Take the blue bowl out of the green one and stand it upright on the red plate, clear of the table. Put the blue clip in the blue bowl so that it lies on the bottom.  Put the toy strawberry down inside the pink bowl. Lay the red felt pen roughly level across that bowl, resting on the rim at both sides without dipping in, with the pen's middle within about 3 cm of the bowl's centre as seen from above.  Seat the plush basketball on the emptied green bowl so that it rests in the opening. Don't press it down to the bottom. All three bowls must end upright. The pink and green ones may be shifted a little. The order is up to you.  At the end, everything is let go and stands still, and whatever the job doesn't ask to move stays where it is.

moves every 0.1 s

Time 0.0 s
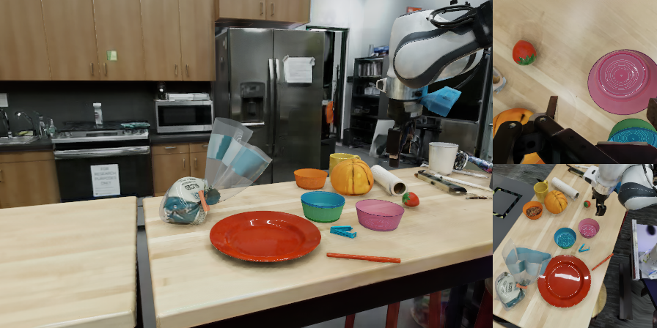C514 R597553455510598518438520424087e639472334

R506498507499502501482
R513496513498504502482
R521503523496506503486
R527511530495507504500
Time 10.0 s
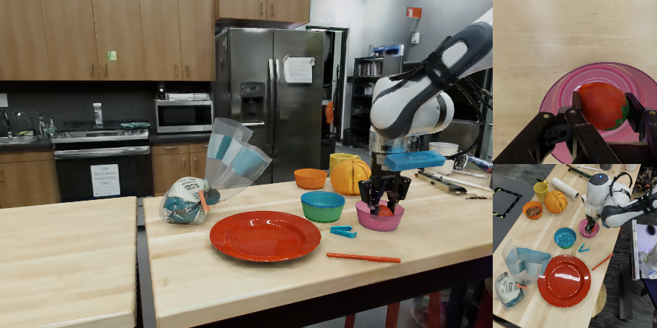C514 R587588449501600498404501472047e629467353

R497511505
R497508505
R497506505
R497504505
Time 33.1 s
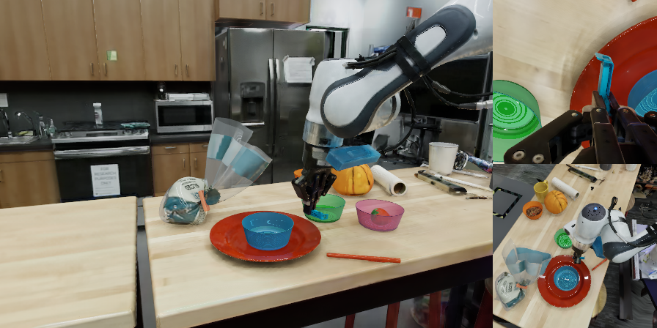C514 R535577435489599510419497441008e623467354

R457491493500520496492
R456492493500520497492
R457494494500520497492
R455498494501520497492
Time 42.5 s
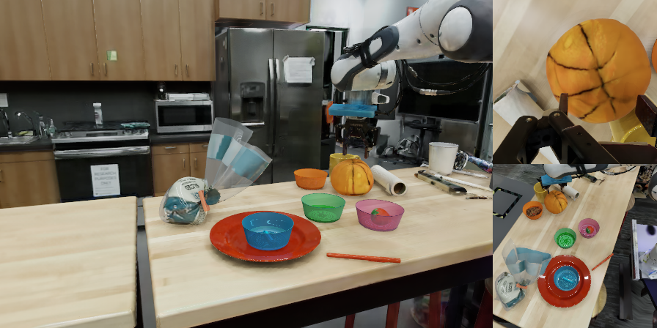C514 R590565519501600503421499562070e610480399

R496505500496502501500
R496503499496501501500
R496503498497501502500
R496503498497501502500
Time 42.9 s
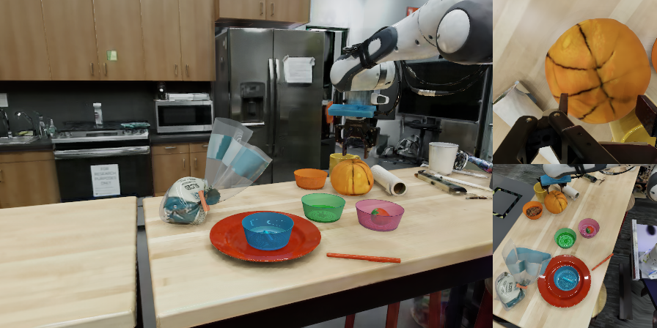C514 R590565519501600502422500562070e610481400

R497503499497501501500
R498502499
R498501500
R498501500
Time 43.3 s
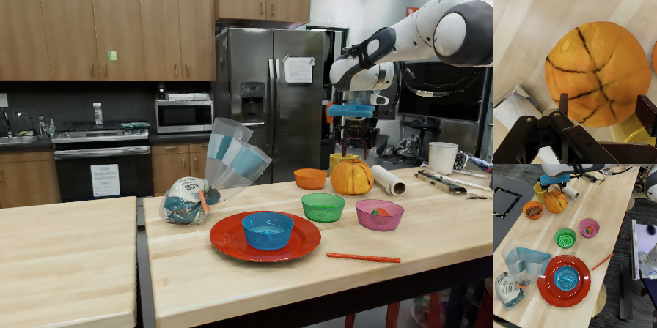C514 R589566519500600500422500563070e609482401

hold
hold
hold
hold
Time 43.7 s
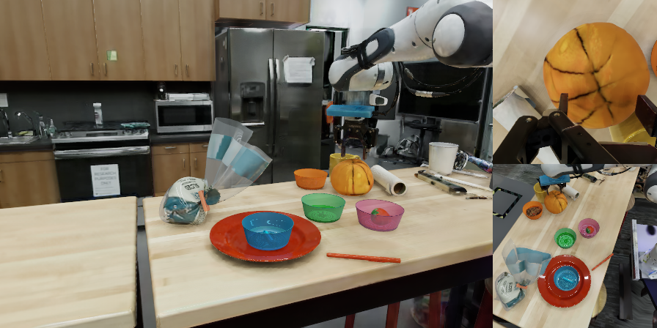C514 R589566519500600500422501563070e609482402

hold
R500508499500498500518
R499517498501497500518
R498526498501495500514
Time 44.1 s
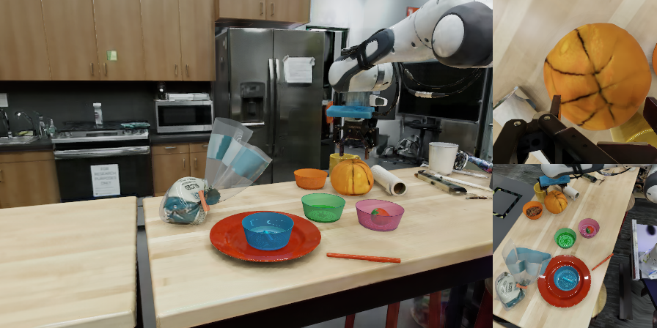C514 R589567518501600499422501562085e609482402

R498533498501494501505
R499529500502495501500
R499522501502496501500
R500514501502497501500
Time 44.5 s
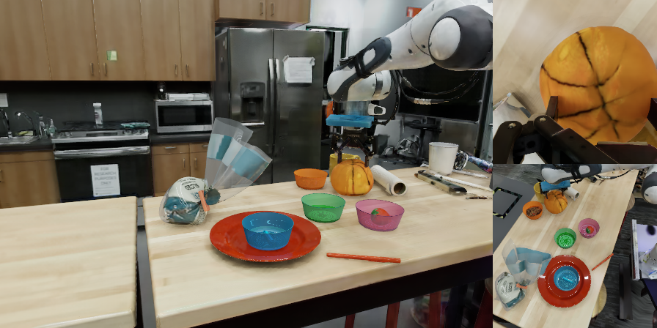C514 R588574518501600498420501560088e608483403

R500512499502497501500
R492511490502494501500
R483510481502491501500
R477509473502489501500
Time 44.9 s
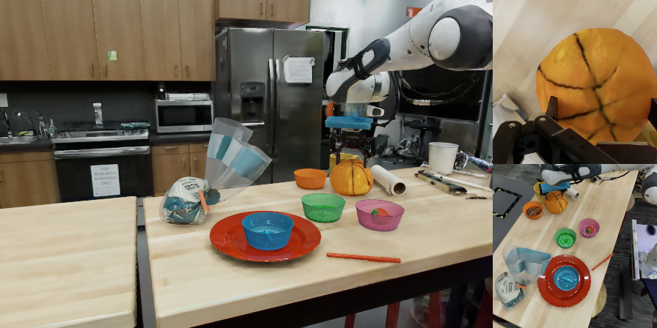C514 R586575517500600499418501557088e608483402

R475507468501489500500
R477507468501489500500
R485507474501491500500
R490508478502492500500
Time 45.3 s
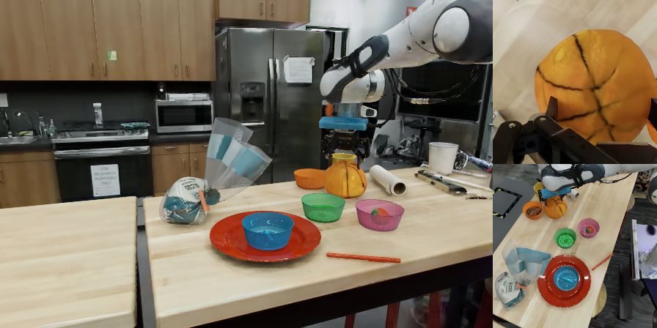C514 R579574511499600498414501551088e607480399

R494508481502493499500
R495507482503493499500
R494507483502494499500
R494507483502494499500
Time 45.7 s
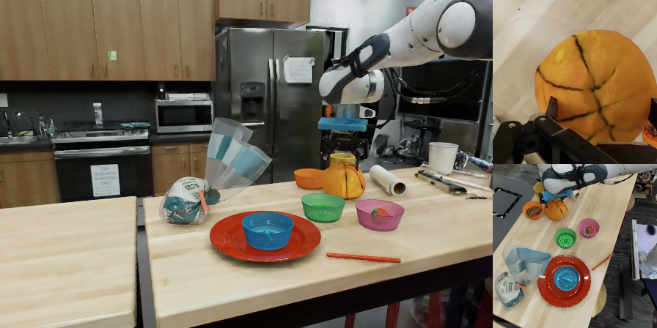C514 R577575508499600498412500548088e607479397

R494507484502494499500
R494507485502494499500
R495507486502494499500
R497507488503495499500
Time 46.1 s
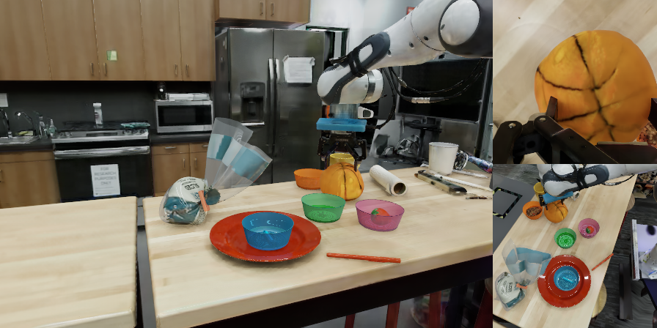C514 R575575506499600498411501546088e607478395

R499507490503496499500
R501506492503496499500
R501506492502497499500
R501506493502497499500
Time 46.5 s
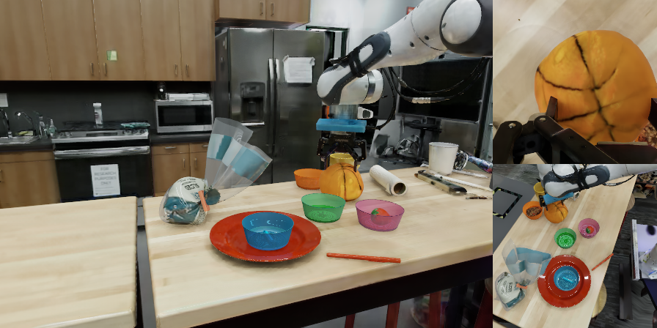C514 R575575506500600498411500545088e607478395

R501506493502497499500
R501506493502497500500
R502505493
R502505494
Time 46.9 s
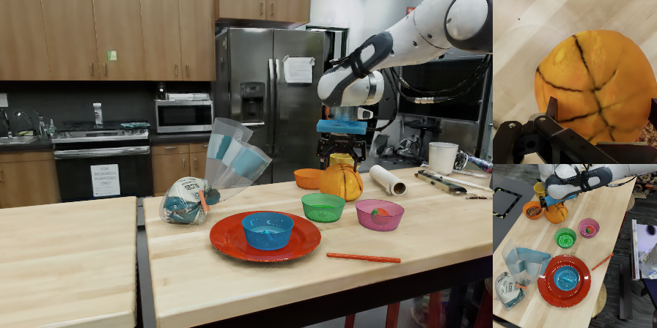C514 R574575505500600501410499543088e608477393

R503505496
R503505498
R503504500
R502504501
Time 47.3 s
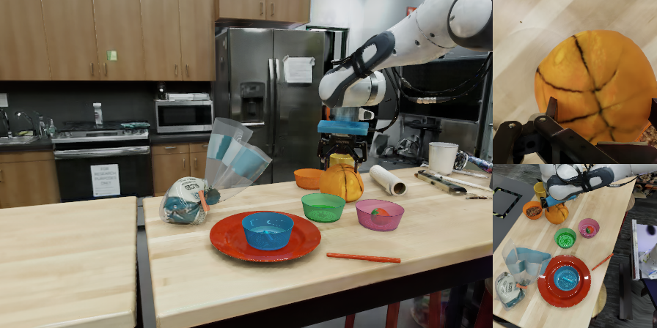C514 R574575504499600501410499543088e608477392

R502503501
R502503501
R502503501
R502503501
R502503501
R502503501
R502503501
R502503501
R499491503495501492500
R496479504492501485500
R492476507489502478500
R486476515489503475500
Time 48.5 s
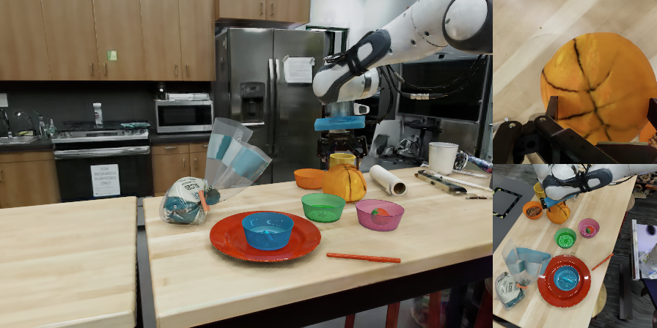C514 R575572501512599494409514540088e606479395

R481483521489503474500
R480490525490504474500
R484498524493504481500
R489503522497504487500
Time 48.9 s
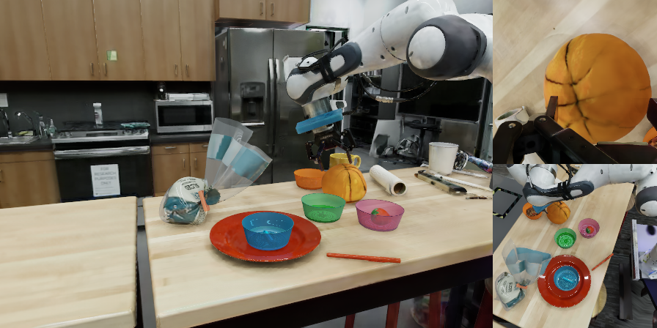C514 R571571503533593483414537536088e597488405

R495506518500504493500
R499504513501504495500
R500502509502504497500
R500504507502504497500
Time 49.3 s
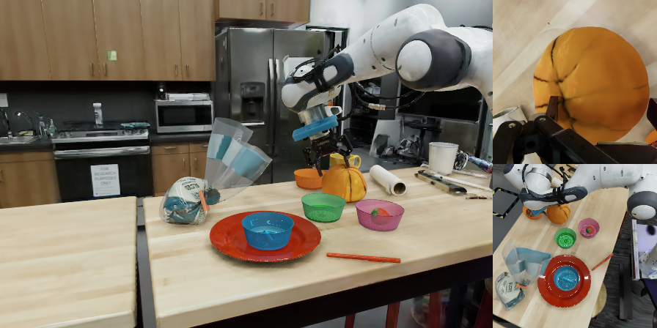C514 R572575505536592482416540536088e595492408

R500505506502504498500
R500507506502504498500
R500508506502504498500
R499508506502503498500
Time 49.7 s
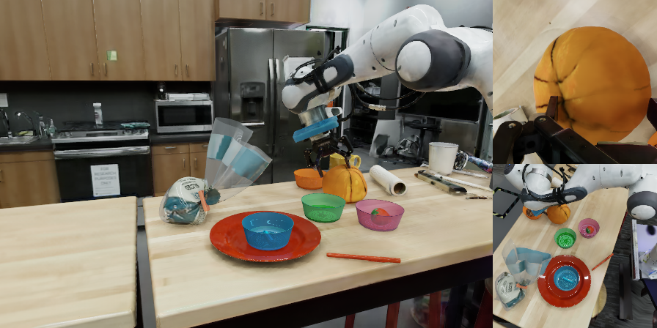C514 R572576504536591482416541537088e595491408

R505505503506503506500
R511502500509503513500
R519498495512504520500
R524496489512504525500
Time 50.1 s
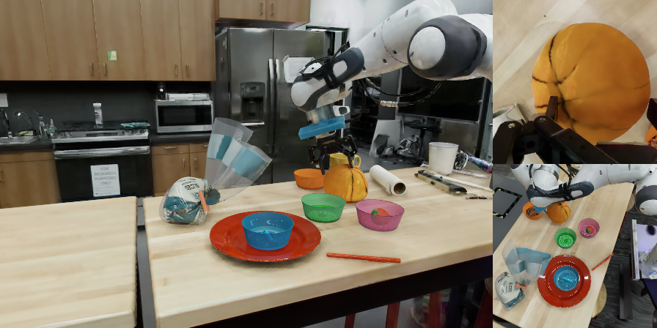C514 R575575506527596489413529540088e600486403

R529496483511503527500
R531497480511502528500
R530499477511502527500
R529500475510502527500
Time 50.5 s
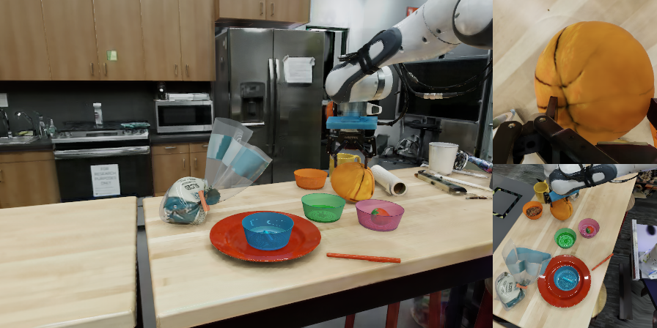C514 R583572503500600502409500542088e611475390

R526501476510501526500
R524502478510501526500
R524502481510501525500
R523503482510501525500
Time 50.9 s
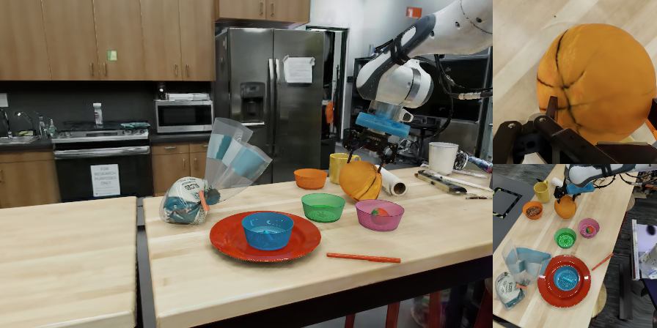C514 R590570498474596513413471540088e619470377

R523503484510501525500
R523504485510501524500
R523505487510501524500
R522506488511500524500
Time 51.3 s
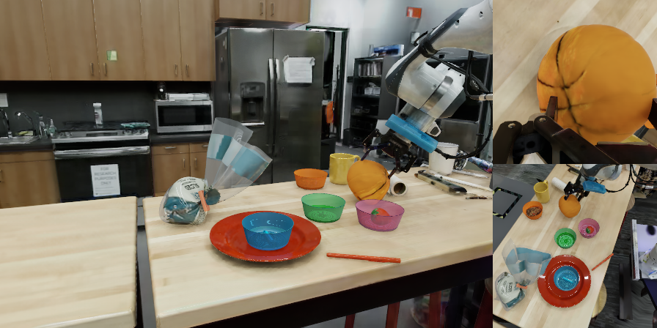C514 R596570494451584524424446537088e623468370

R530504487506500512500
R537501484500499501500
R529500487497499496500
R533502484494498492500
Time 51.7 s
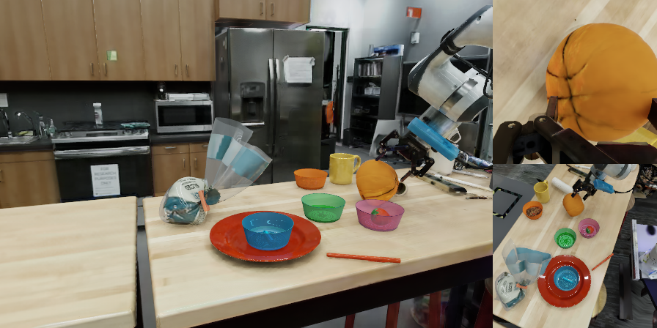C514 R605570490448581528427441534088e626467365

R538504483492500489500
R531504486492500491500
R535507484491501491500
R537509483491501489500
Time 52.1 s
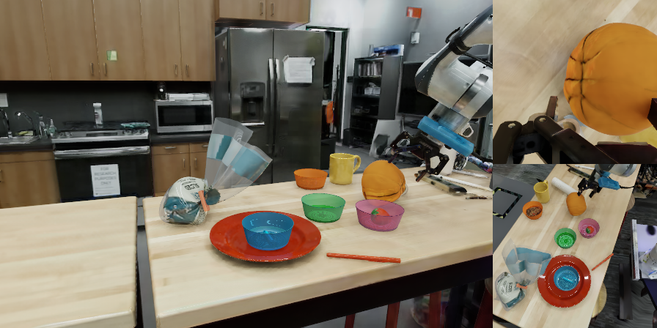C514 R614570485457587524421451535088e627467361

R541512481489501487500
R541515481489501487500
R530513486491502491500
R521501492493502495500
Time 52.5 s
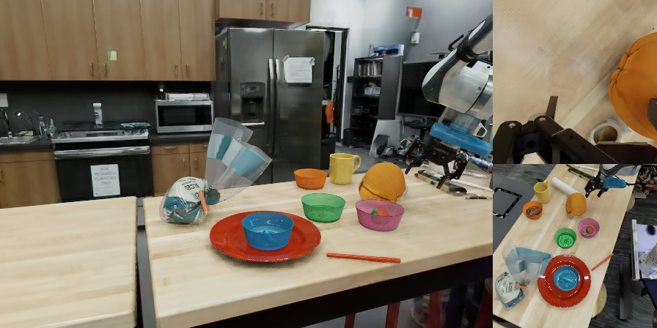C514 R625576478468593516415464538088e627467359

R517485499496502498500
R516464505498503500500
R515449506499503501500
R511450508500503502500
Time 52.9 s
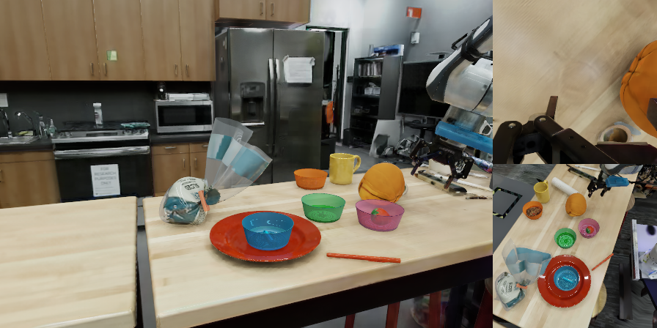C514 R628573476470594514414467538088e627467357

R508459509500503502500
R506471509500503501500
R506479509499503501500
R506482510499503501500
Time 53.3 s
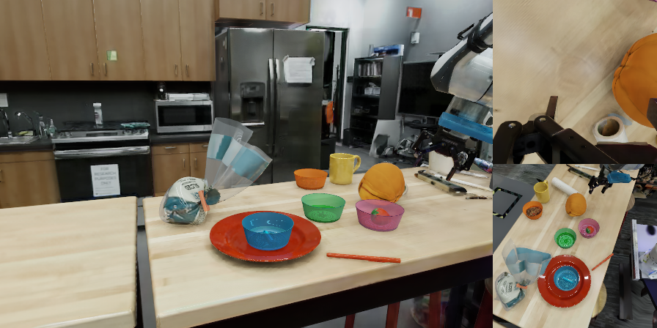C514 R628568476470594515414466538088e628467354

R505482510499503501500
R505483510
R504487509
R502492507
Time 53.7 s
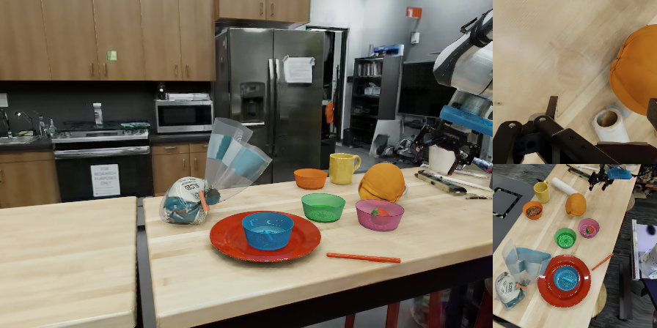C514 R630564477469594515415466541088e628467355

R500498505
R499502503
R498504502
R499503501
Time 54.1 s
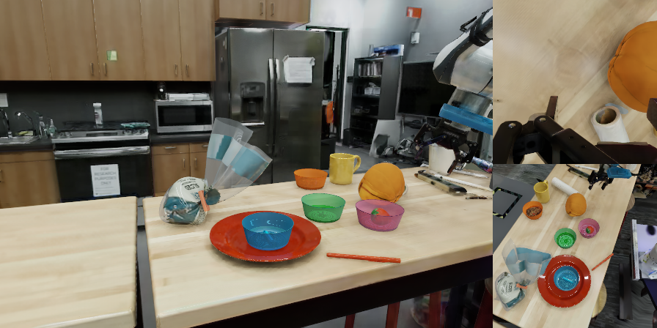C514 R630564478469594515415466541088e628467355

hold
hold
hold
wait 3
R495491501499503498500
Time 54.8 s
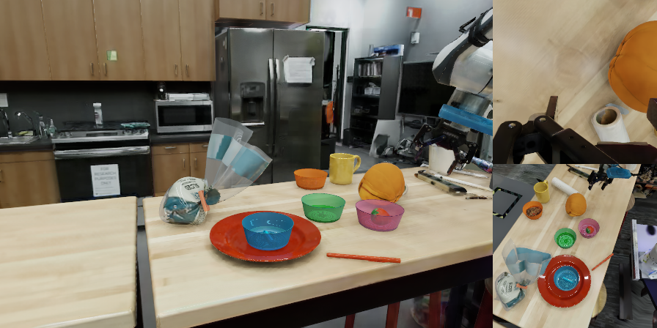C514 R630564478469594515415466541088e628467356

R491483502497506496500
R477483507496509494500
R463486510494511493500
R458492509494511493500
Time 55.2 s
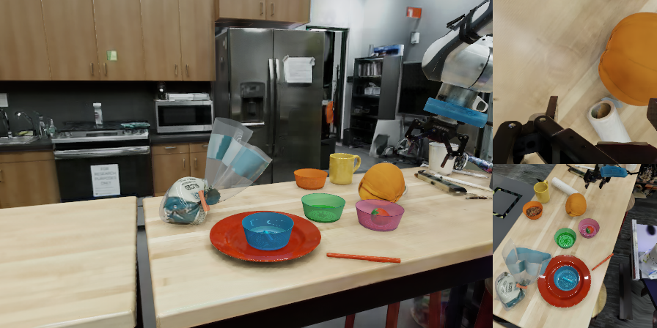C514 R624560481476596514418472550088e627467356

R456501511493511492500
R457508513493512492500
R459512515493513492500
R470511513495510494500
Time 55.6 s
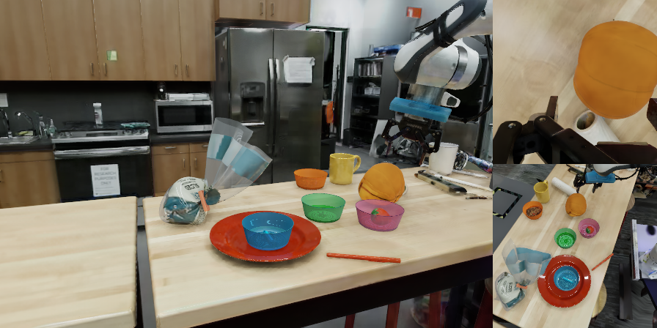C514 R611560484485598511422482560088e624467360

R476516512496509494500
R483518511496508495500
R486520510497508495500
R486519510498507496500
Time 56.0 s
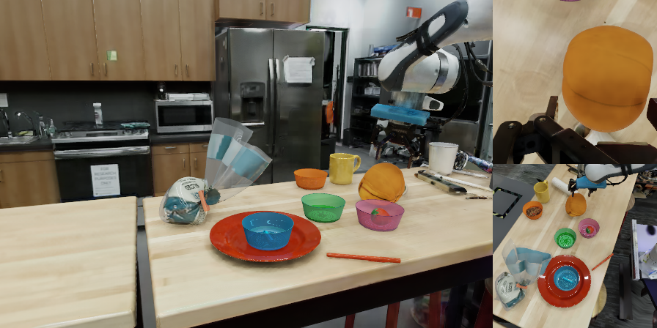C514 R606565486491599508427488567088e622467365

R489514508499505497500
R492513507
R495512506
R497512505
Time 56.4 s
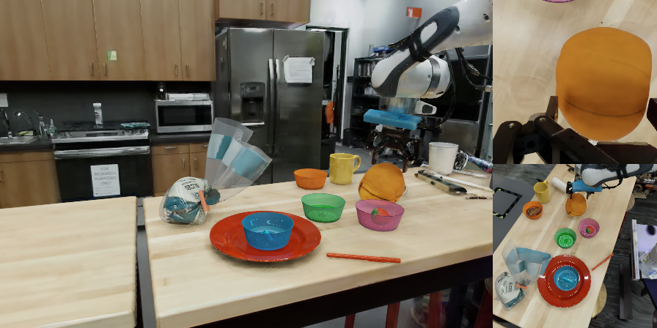C514 R604568487494600507428491569088e621468368

R497511504
R497511503
R497512503
R497513502
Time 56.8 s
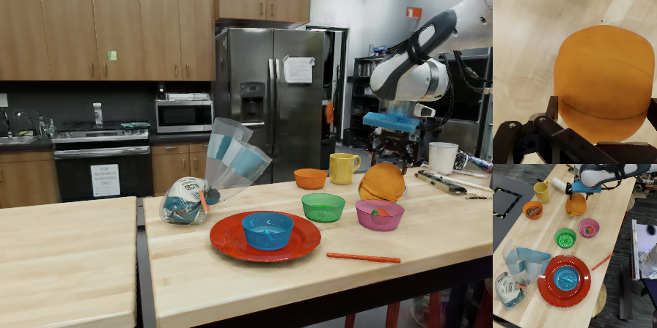C514 R604570488494600507429491569088e621468370

R497512501
R497510500
R497508500
R497506499
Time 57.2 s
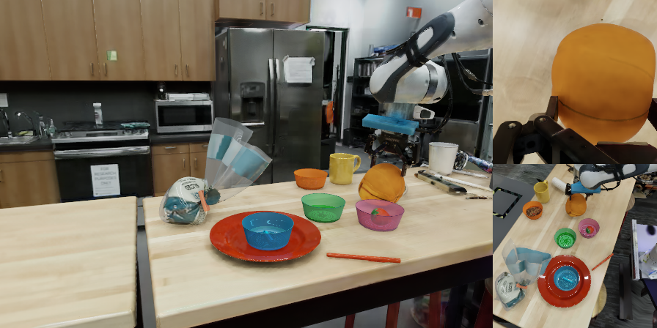C514 R604571488494600507429491569088e620468371

R497506499
R497506499
R498505498
R499503498
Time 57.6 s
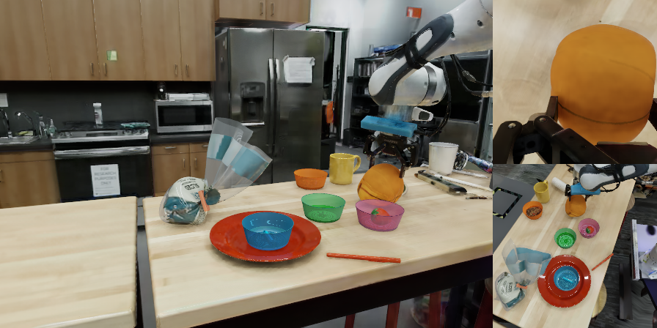C514 R603572488494600508428490569088e620468371

R501502499
hold
hold
hold
